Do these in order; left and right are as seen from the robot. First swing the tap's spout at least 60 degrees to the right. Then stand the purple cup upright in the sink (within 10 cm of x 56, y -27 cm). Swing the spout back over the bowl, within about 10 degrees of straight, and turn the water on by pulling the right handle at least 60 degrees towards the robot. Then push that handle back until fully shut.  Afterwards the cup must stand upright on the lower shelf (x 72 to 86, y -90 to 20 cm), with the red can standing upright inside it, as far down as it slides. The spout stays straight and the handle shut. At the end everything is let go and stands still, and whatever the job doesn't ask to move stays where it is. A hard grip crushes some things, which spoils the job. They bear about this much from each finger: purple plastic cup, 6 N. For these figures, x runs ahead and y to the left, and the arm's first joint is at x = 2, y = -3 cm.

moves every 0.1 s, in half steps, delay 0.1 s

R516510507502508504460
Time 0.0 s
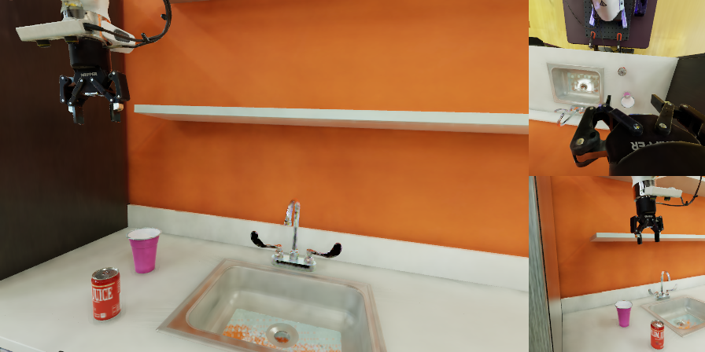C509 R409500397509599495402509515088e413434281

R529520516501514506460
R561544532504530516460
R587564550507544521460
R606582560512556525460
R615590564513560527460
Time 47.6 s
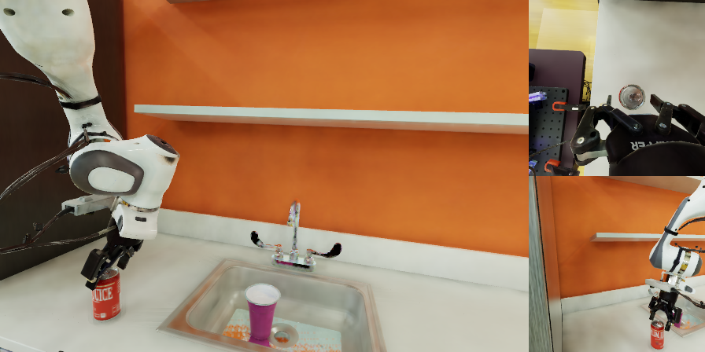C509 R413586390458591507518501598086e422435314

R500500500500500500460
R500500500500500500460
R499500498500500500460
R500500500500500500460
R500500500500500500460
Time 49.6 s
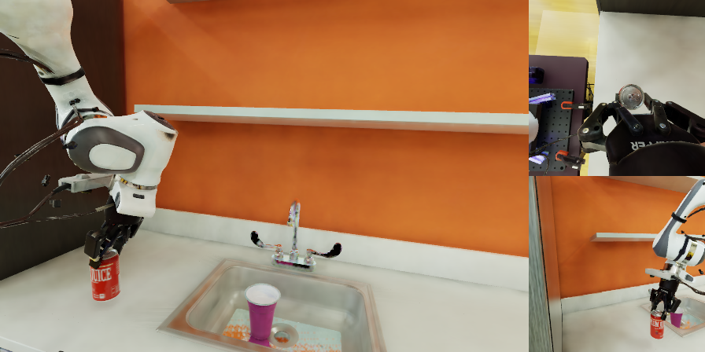C509 R413574390459591509519499598057e419433301

R501492497
R500492500
R500492504
R501494506
R501496506
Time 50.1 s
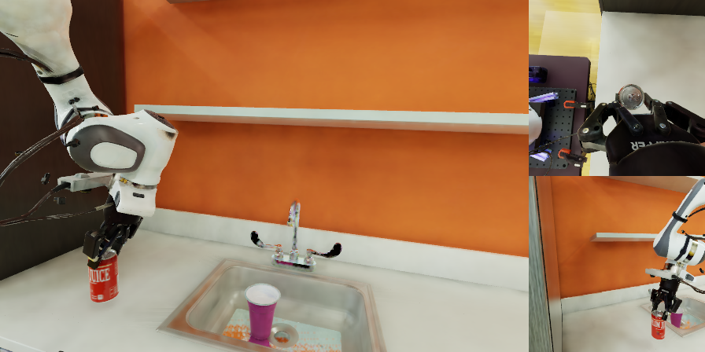C509 R413574389459591507518501598057e419433301

R501498506
R500500504
hold
hold
hold
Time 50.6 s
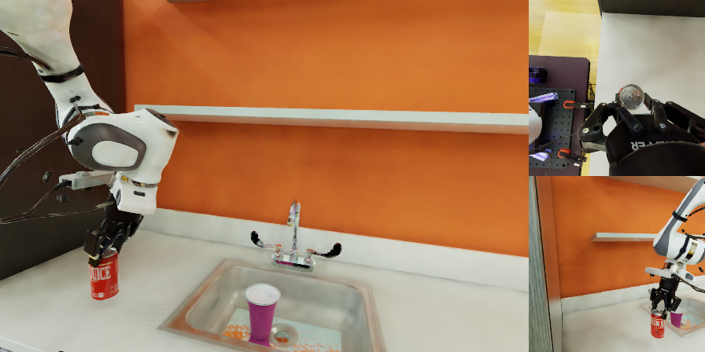C509 R413573390458591507519500598057e419433300

hold
R520502507500502500490
R539502513500506500490
R582502525500512500490
R615504535498516501490
R643506544498518501490
R655508549498520501490
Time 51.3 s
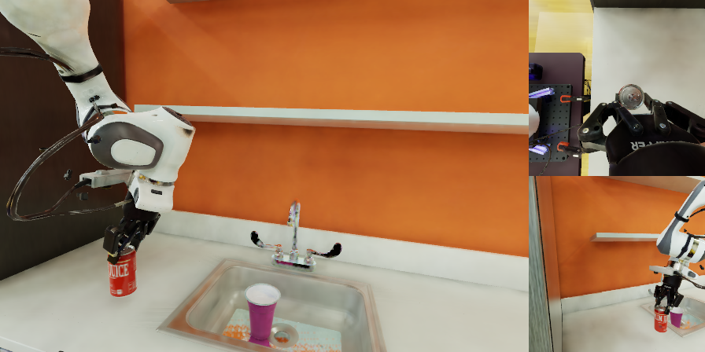C509 R425572392460591510525500597057e421434303

R660512553498520501490
R658514554499518503490
R657514557499518503490
R657514557501518502490
R658516559501516502490
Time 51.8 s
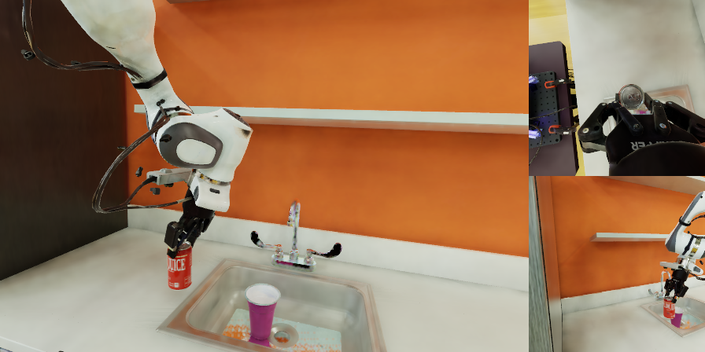C509 R456571401462591516541501591057e430436313

R658516559501516502490
R656518560501516502490
R656522560499516503490
R646534557498516501490
R637546557498516501490
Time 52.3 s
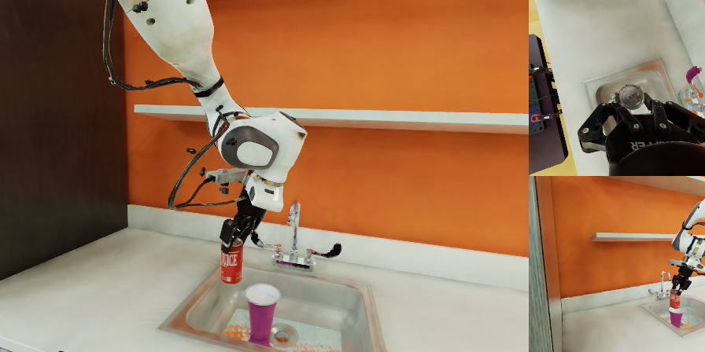C509 R486571409465591522553500585057e442442324

R605554549498514501490
R576556543499512503490
R539542533500506504490
R515528528
R501514522
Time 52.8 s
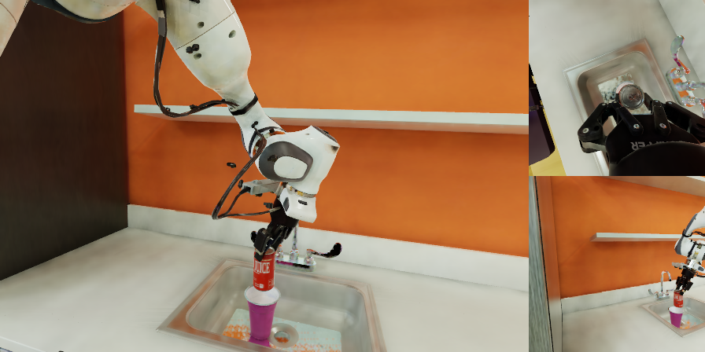C509 R504578413467592523559501581057e451450333

R495506519
R491504516
R490504515
R491506512
R493506508
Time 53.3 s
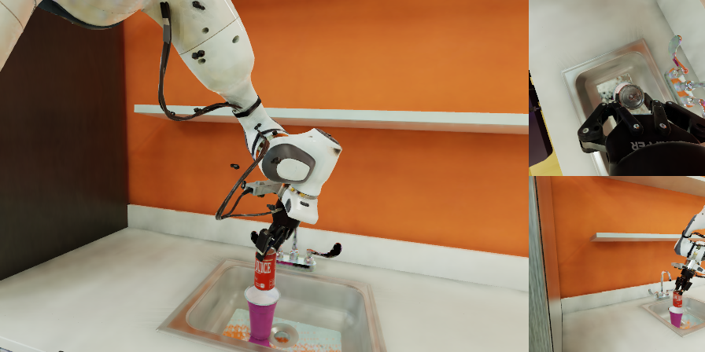C509 R505578415466591524560501580057e452451334

R495506507
R497504504
R499500503
hold
hold
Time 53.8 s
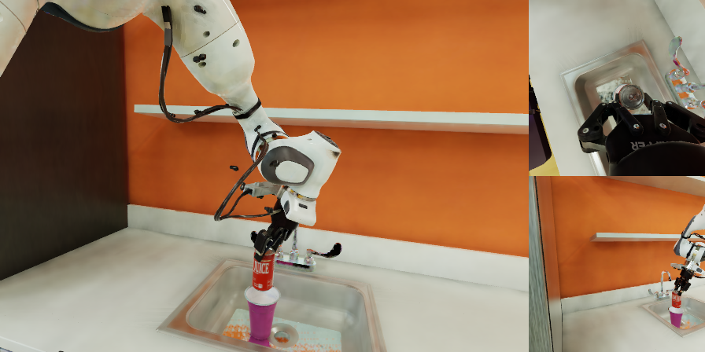C509 R504579416465591524560502580057e453452335

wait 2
R500516500
R500532500
R500560500
R503584501
R504596503
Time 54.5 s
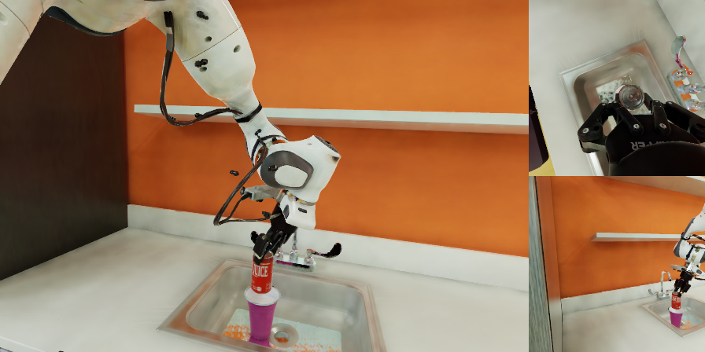C509 R503583416464590524559502581057e454453337

R506600503
R509582504
R512564505
R512550505
R512542505
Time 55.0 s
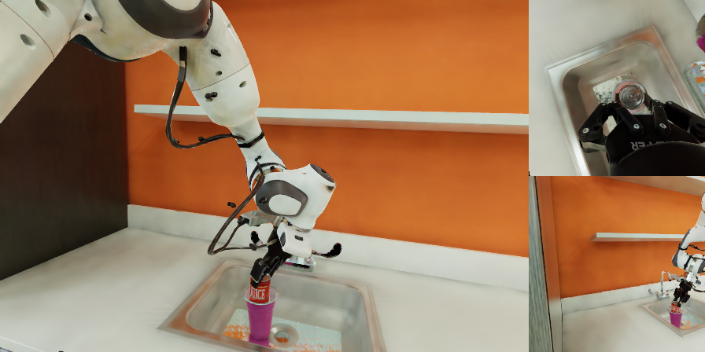C509 R502599416464590524559502581057e458460342

R512538505
R509538504
R509528504
R508520502
R508510502
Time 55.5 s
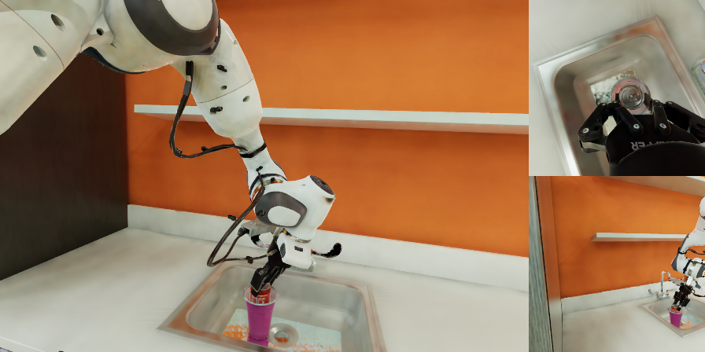C509 R503604416464590524559502581057e460464345

R508506502
R508504502
R507504501
R506504499
R504504498
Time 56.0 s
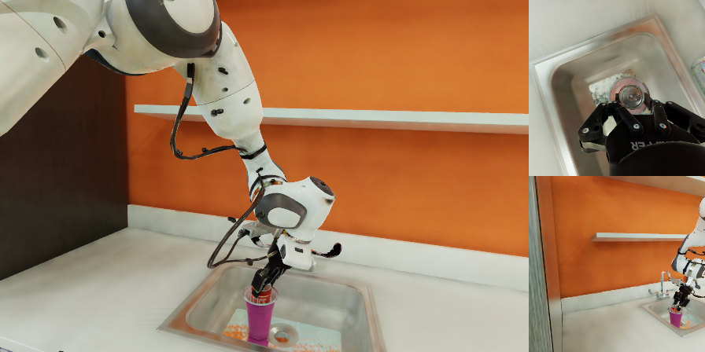C509 R503605417465590524559501580057e460464345

hold
hold
hold
hold
hold
R499498498499500498514
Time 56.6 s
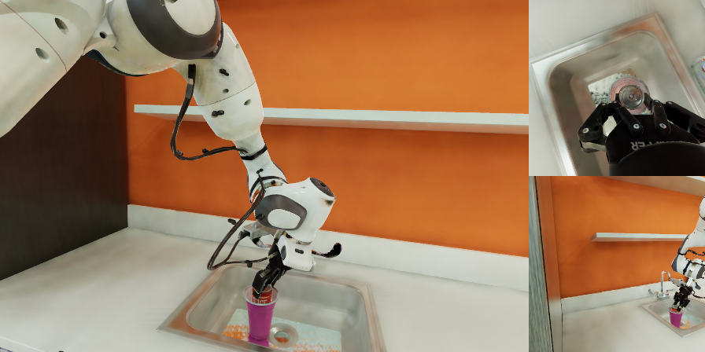C509 R504606417465591525560501580057e461465345

R499498498499500498505
R499498498500500500505
hold
hold
hold
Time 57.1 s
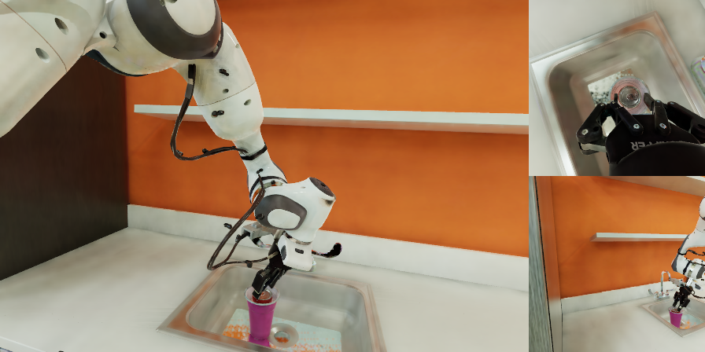C509 R504606417466591525560501580062e461465345

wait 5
R498482496
R498464496
R504464491506500511500
R508468482510500518500
R519482469519500531500
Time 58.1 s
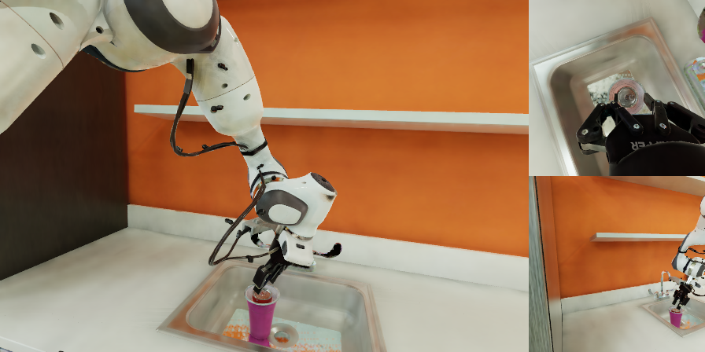C509 R505603418466590526560499580062e460463344

R531494465528500542500
R541502466536500549500
R551510472539500554500
R550518479538498552500
R548524487536498549500
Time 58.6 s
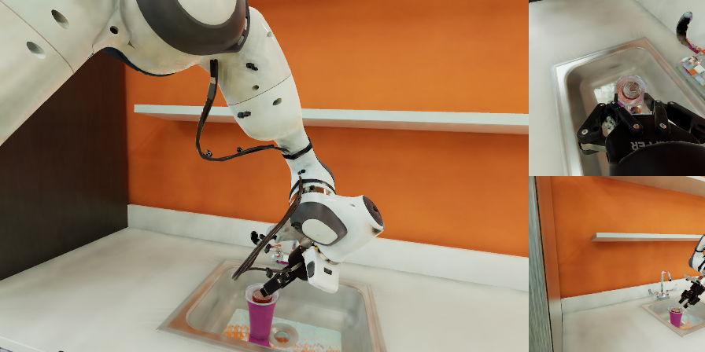C509 R509598409444572542561501580062e472467336

R537524498530498538500
R530524504523498529500
R517518511512496518500
R510514515507496512500
R506510515502496508500
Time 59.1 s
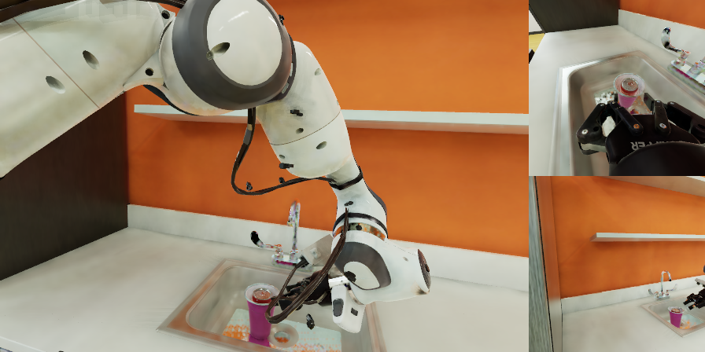C509 R515600406433553552561499579062e485480330

R503508510501498506500
R503508505
R503510501
R503510501
R502508499
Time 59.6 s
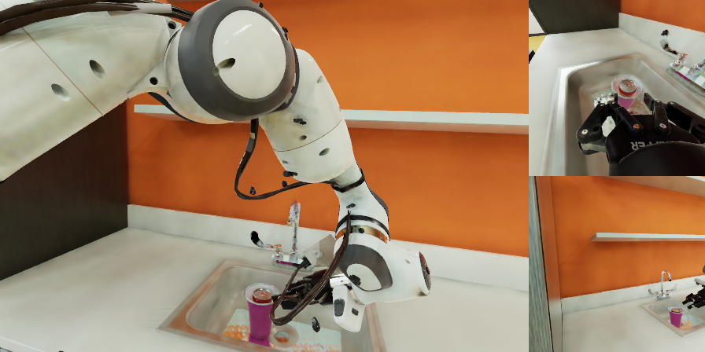C509 R515600408431551552560499580062e486482331

R502506499
hold
hold
R499496498
R499496498
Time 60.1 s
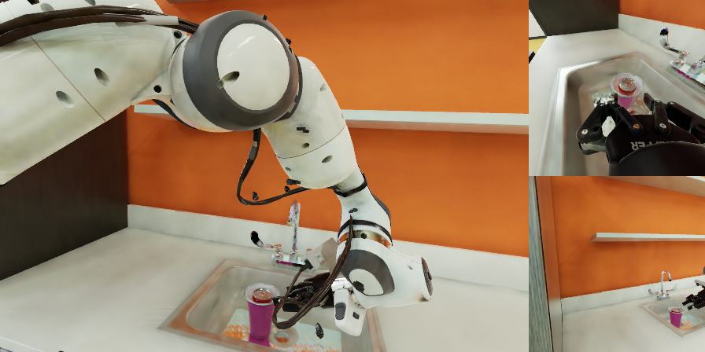C509 R516602408430550552560500580062e487484331

R498498496
R498498496
R498498496
R498498496
R498498496
R498498496
R498498496
R498498496
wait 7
R495516503500500500526
R493530508500500500526
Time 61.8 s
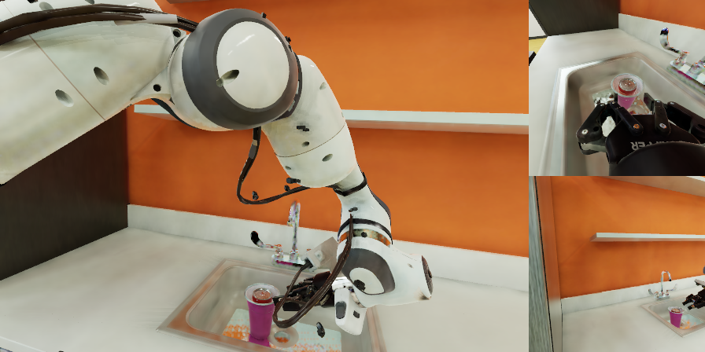C509 R516601407430550552560501580063e487484331

R488558516500500500524
R485584527501500497515
R477596538501500497506
R474598548
R474582553503500494500
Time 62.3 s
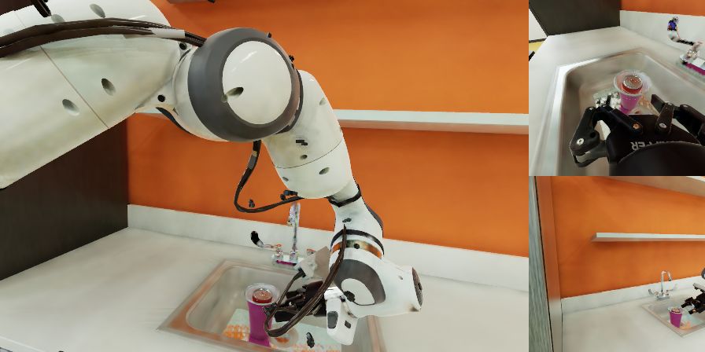C509 R511609408429549550559504580088e487488333

R478566555505502493500
R483550553505502493500
R486542549508502493500
R486540544506502494500
R485540543506504494500
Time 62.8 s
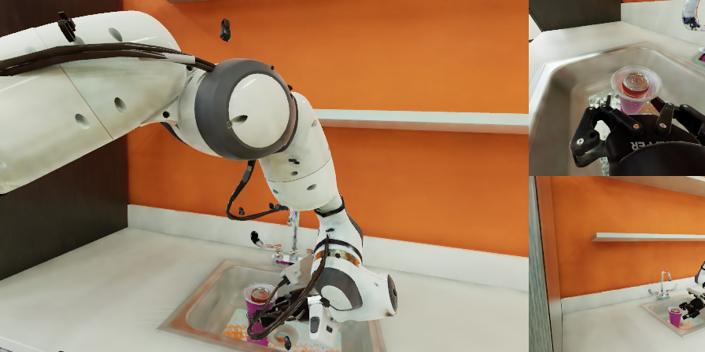C509 R504616414428550549558504581088e487492336

R491538533506504494500
R497532524506504494500
R505528518506504494500
R509524516506504494500
R509522516505504493500
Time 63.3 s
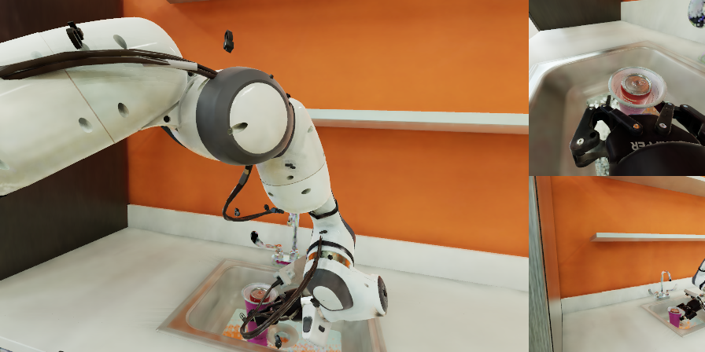C509 R501618417428549549558504581088e486493338

R509522516505504493500
R508522514506504494500
R504520511504502495500
R503516510
R504510507
R506502506
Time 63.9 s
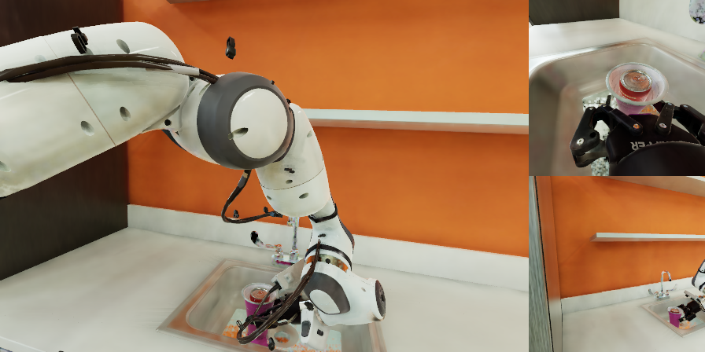C509 R501621418430550551560501580088e486495338

R506498506
R506498503
hold
hold
hold
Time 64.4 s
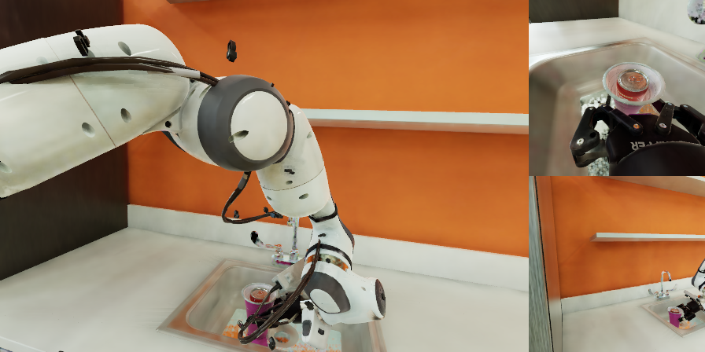C509 R502621419431551552560500580088e486495339

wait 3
R499496498
R499496498
R499496498
R499496498
R499496498
R499498498
R499498498
R499498498
R495498498500500500493
R491498500500500500493
R487498501500500500495
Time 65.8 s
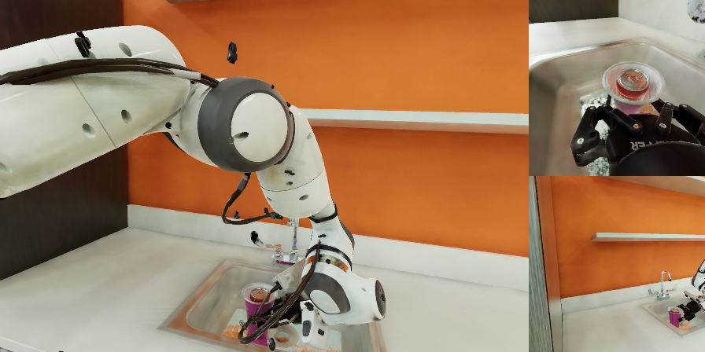C509 R502621419431550552560500580084e486495339

R483498502
R485488502
R487478501
R489468497
R491458496
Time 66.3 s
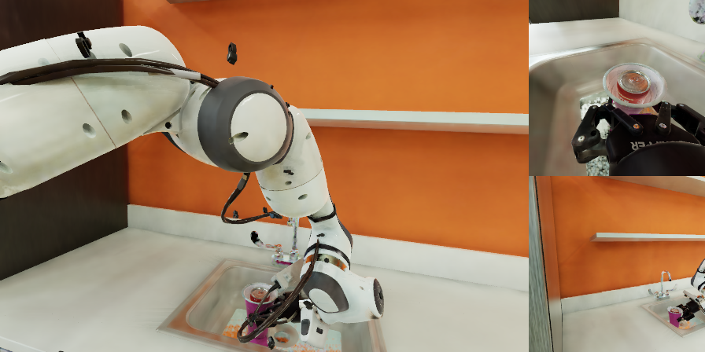C509 R501621419430550551559500581081e486495339

R490446494
R488438495
R487436493
R486438492
R485452490
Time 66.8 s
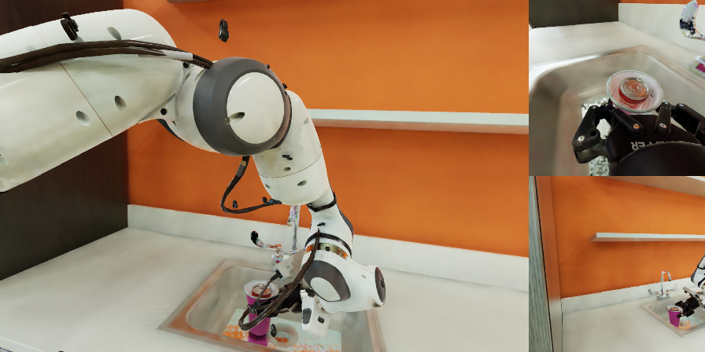C509 R502614420431551551560500580081e485490338

R485464490
R485474490
R485480490
R486480492
R489480492
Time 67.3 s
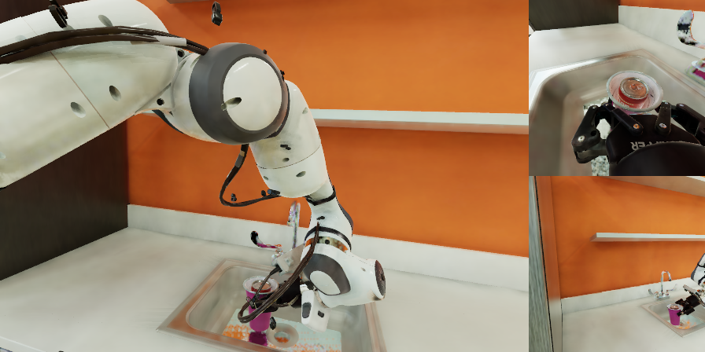C509 R501612420431551551560500580081e484487338

R492480493
R494484497
R496490497
hold
hold
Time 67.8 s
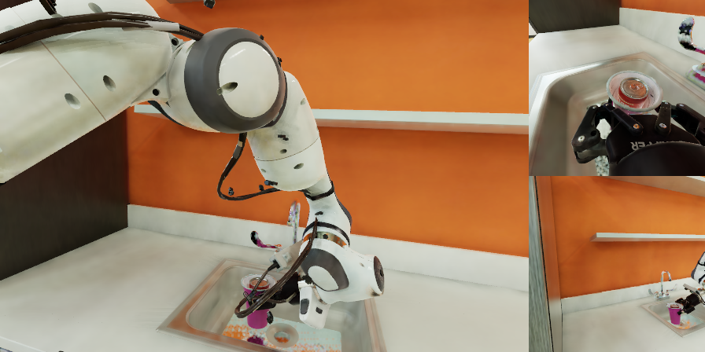C509 R500609419431551551559501580081e483484337

R504504503
R505504504
R505504504
R504504503
R504504503
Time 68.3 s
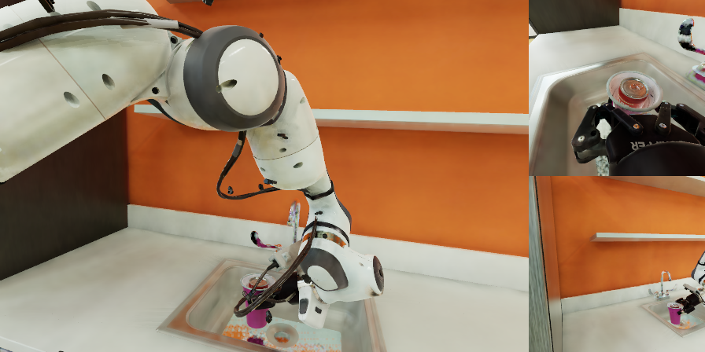C509 R500608419431550551560501580081e483484337

R504506503
R504506503
R504506503
R504506503
R504506503
R504504503
R504504503
R504502503
R504502503
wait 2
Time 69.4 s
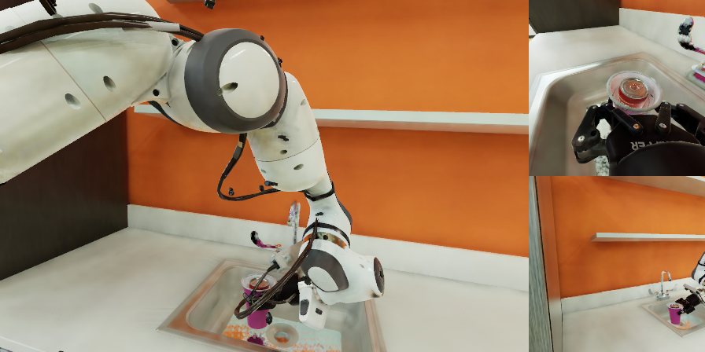C509 R500609419431550552560500580081e483484337

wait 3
R500480500
R500460500
R497416499
R495374498
R487332493497504504500
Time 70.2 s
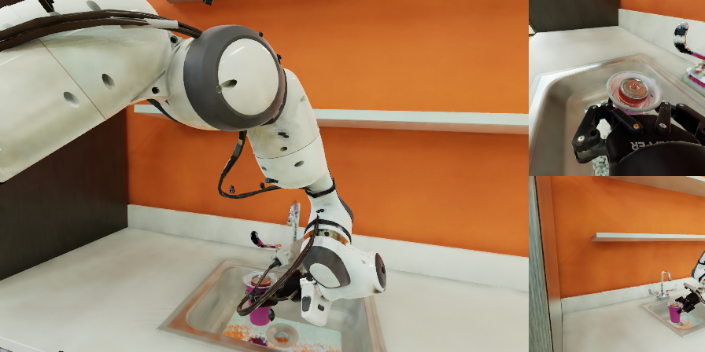C509 R502605420431551552560498580081e482482336

R479306487496506505500
R469294481496510505500
R462292477494514506500
R457296476494516506500
R454300475494518506500
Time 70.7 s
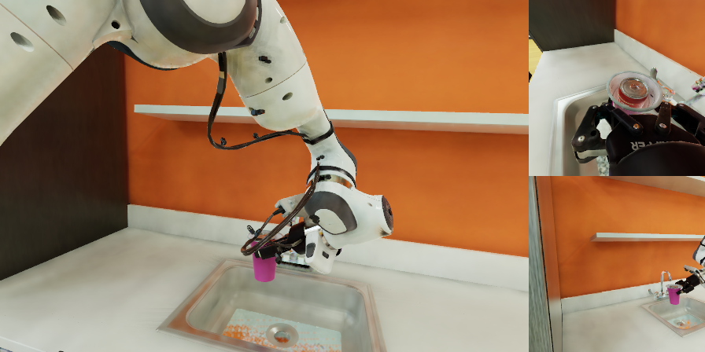C509 R503577423433550555562497578081e474466331

R453304473494520506500
R454306475496520505500
R456308474496520505500
R457310476496520505500
R458310478496520505500
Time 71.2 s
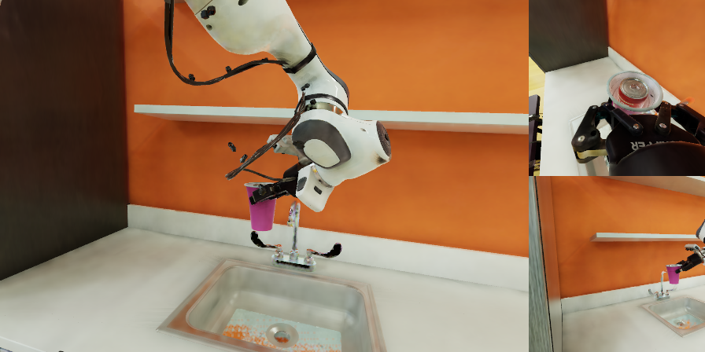C509 R500538423440550562571497571081e456446319

R459312479496520505500
R459312479496520505500
R460314481496520505500
R461316483497520506500
R463316486497520506500
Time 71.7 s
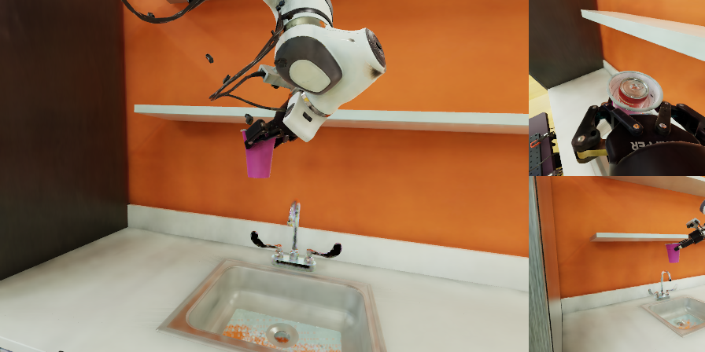C509 R496503422447551568578497563081e439436308

R466316489497520506500
R470314491497520506500
R474316503497518506500
R475322514497518506500
R479350546497518506500
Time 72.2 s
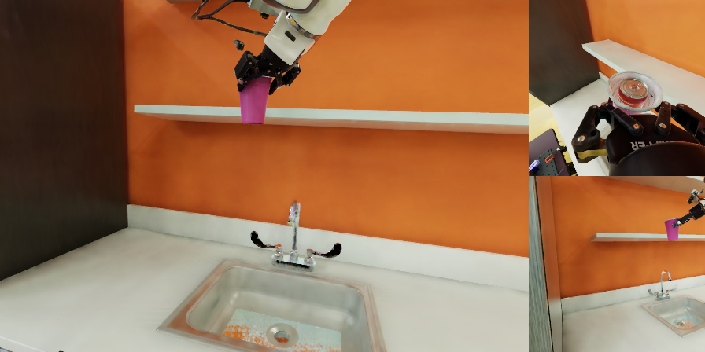C509 R491469422455550574585498553081e426433300

R483378573496518505500
R489424609495516503500
R497458636495518503500
R506488652495516503500
R512506658495514503500
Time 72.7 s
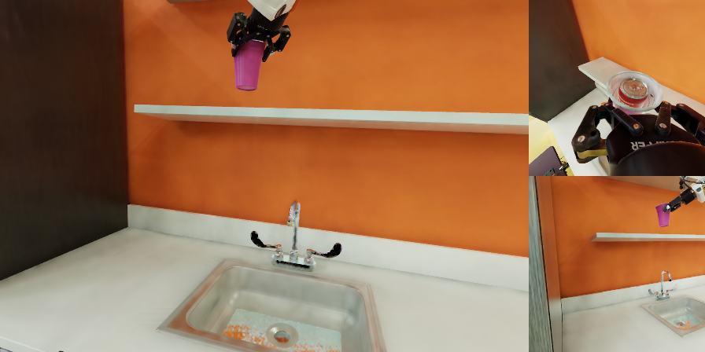C509 R487450434461549578589499546081e425433301

R516512658496514502500
R518510657496514502500
R517512646498512501500
R514514634498512501500
R516526599498510501500
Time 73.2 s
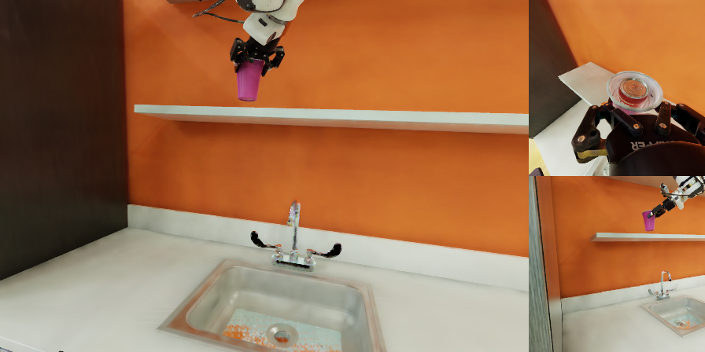C509 R486454463465550579592500540081e436437315

R515536569498508501500
R515536540500508500500
R513530520500506500500
R509524509
R506526503
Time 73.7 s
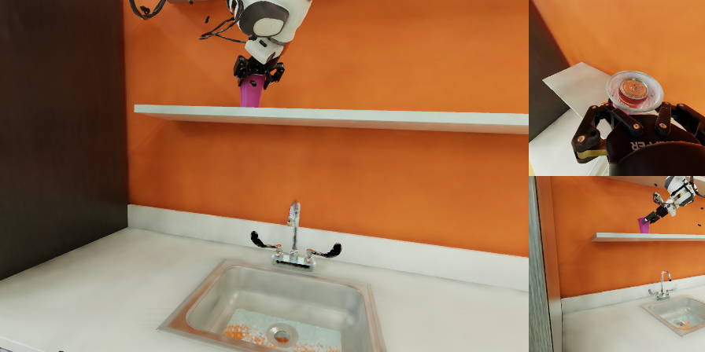C509 R487461473467551579592501538082e441441322

R505526502
R505524502
R504520503
R503514501
R503514501
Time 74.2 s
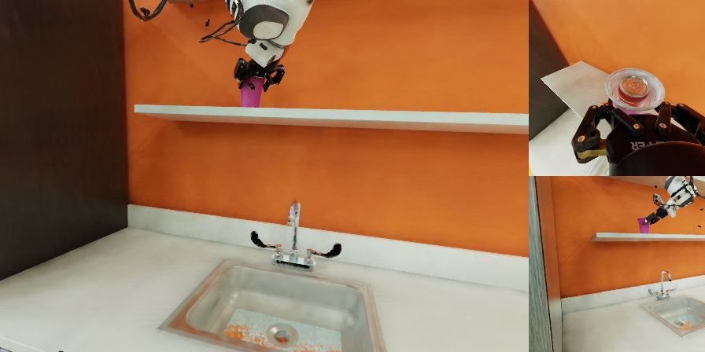C509 R488463473467550580592501538082e441441322

R503512501
R503512501
R500508500
R497504499
hold
